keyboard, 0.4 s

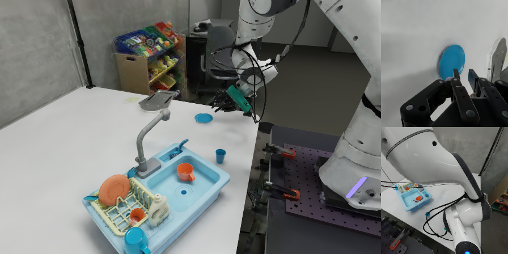R 126 555 978, -66 72 21, -68 -70 24, 23. Camera 640, 0 57 82, 100 0 0

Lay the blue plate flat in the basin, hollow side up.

> d1 f10 w2 x1
